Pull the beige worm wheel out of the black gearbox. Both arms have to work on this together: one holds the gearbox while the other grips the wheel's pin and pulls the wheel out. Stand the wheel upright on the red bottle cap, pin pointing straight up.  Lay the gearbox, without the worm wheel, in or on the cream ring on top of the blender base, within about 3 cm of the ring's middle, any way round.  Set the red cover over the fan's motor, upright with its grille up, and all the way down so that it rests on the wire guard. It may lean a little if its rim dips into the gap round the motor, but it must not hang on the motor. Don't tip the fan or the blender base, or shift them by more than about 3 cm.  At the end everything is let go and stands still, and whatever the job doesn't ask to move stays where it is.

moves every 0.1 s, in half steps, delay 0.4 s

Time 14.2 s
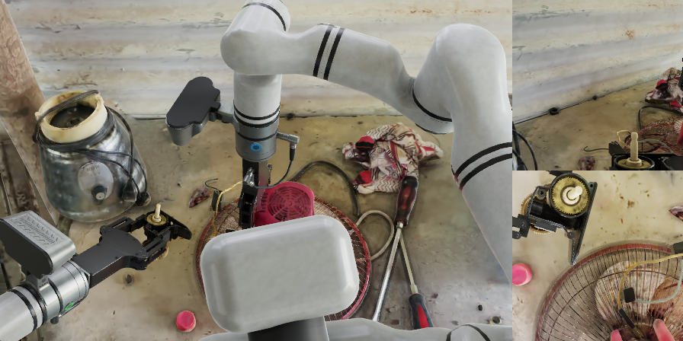C549 R502669379500600500533500594060e552591360 L464670374556534575580501440043e431655261

hold
R485490506500502504500
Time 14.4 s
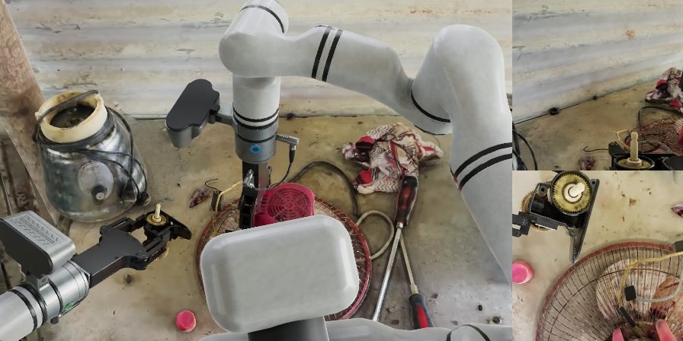C549 R502670379501600500533500594061e551591360 L464670374556534575580501440043e431655261

R469482512501504506500
R467464508500508516500
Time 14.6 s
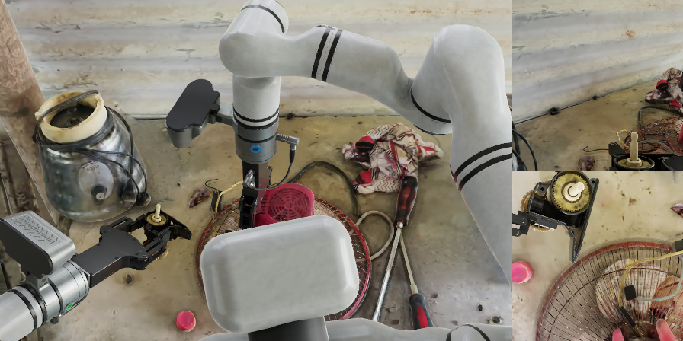C549 R502670379501600500533500594061e551591360 L464670374556534575580501440043e431655261

R472450501497514527500
R478454501498516532500
R478468499500516530500
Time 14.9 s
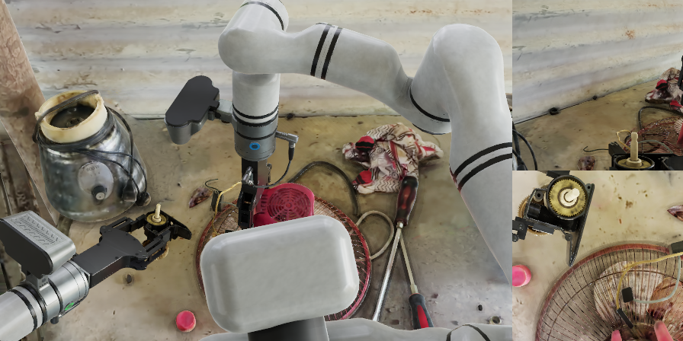C549 R500668381499600500535500594061e551590360 L464670374556534575580501440043e431655261

R471480489500516530490
R466486488500518532490
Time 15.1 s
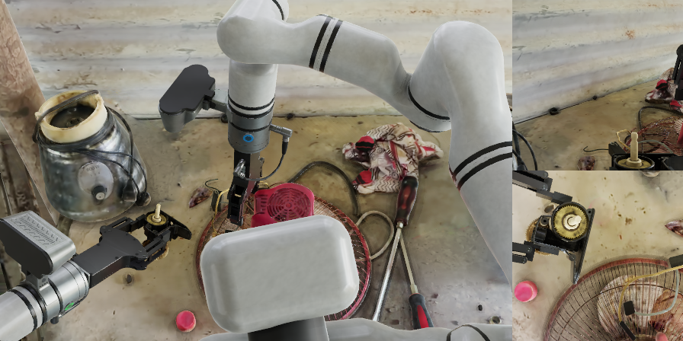C549 R497663380490600500539504592061e554589360 L464670374556534575580501440043e431655261

R466490484500516532486
R466492486500516530491
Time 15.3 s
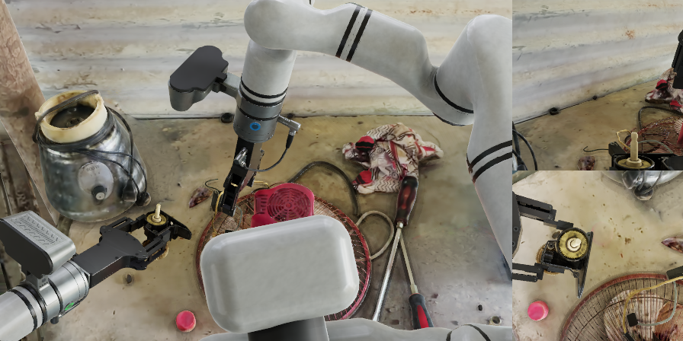C549 R495660380482598500543508590061e559589361 L464670374556534575580501440043e431655261

R479496490500508518495
R483496492500508516492
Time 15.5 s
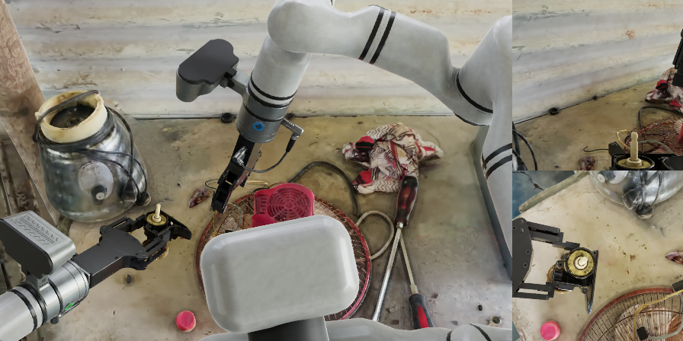C549 R490658379468595502549514586053e567590362 L464670374556534575580501440043e431655261

R477492491500512520493
R479494490500510520495e528532497
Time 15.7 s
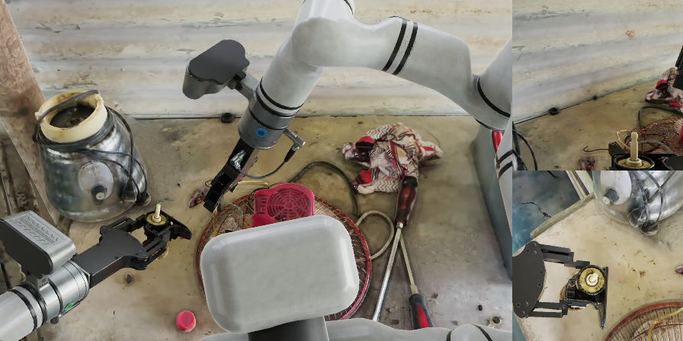C549 R487657377459591504552520583045e571593362 L464670374556534575580501440043e431655261

R487496495499504512500e516526498
R489500493499504510493
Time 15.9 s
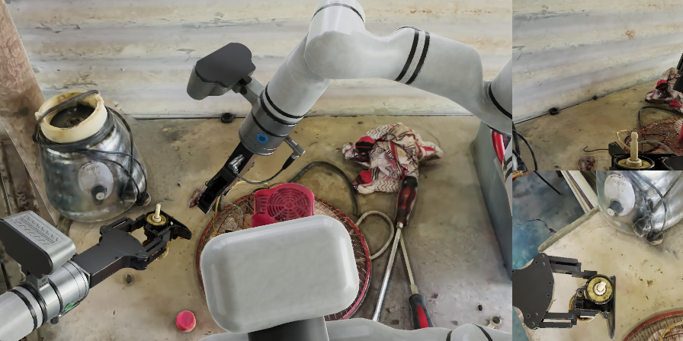C549 R486657377455589505553522582043e574594362 L464670374556534575580501440043e431655261

R485498492499504510493
R485496490499504512495
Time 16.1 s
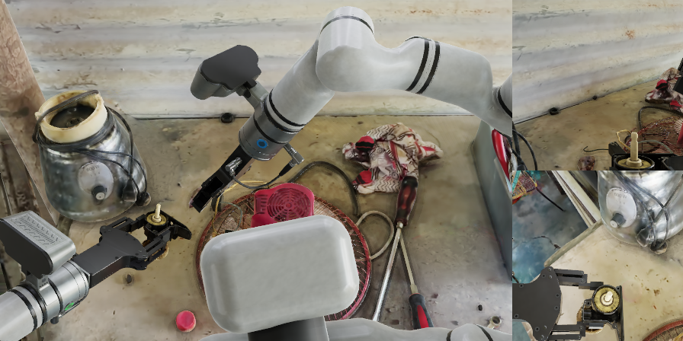C549 R483656376448585508555526579038e577596362 L464670374556534575580501440043e431655261

R483494492499506512500
R485496492501506512500
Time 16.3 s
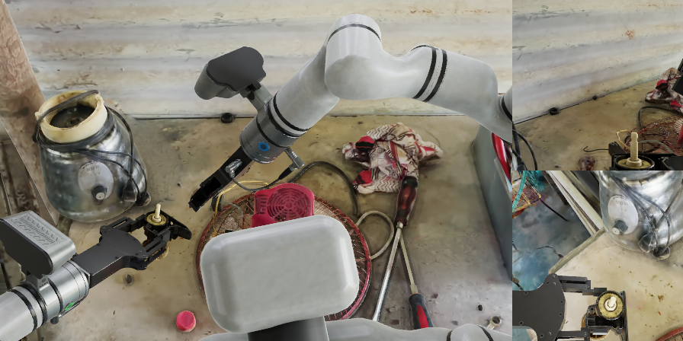C549 R482656376446584508556529578035e579599361 L464670374556534575580501440043e431655261

R489498493501502508500
R495500495
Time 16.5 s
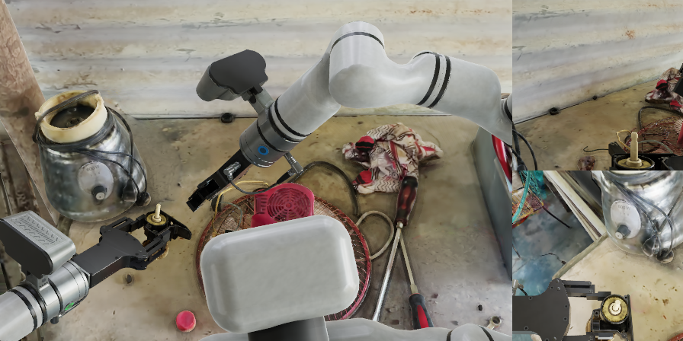C549 R481655375444582509556530577032e580599361 L464670374556534575580501440043e431655261

hold
hold
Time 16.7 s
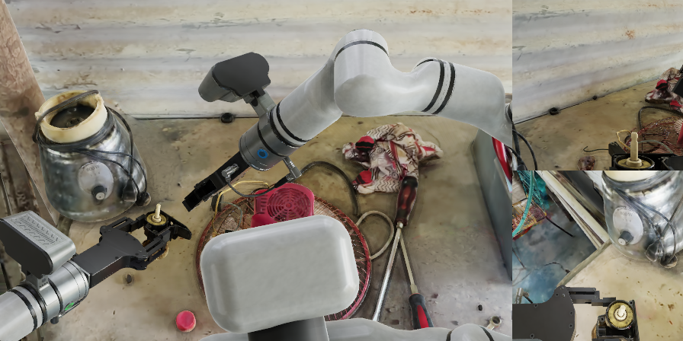C549 R479655374440579511557533575031e581601361 L464670374556534575580501440043e431655261

hold
hold
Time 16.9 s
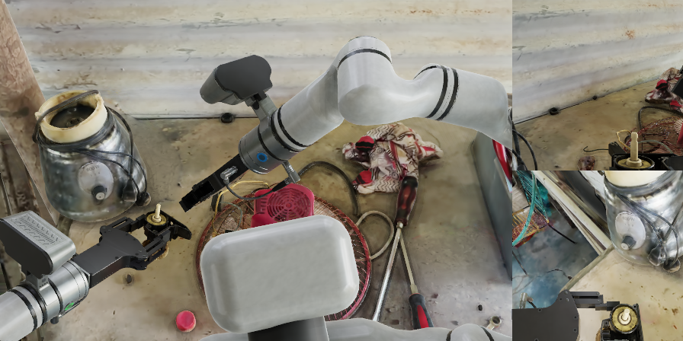C549 R479655374439579511557533575031e581602361 L464670374556534575580501440043e431655261

hold
hold
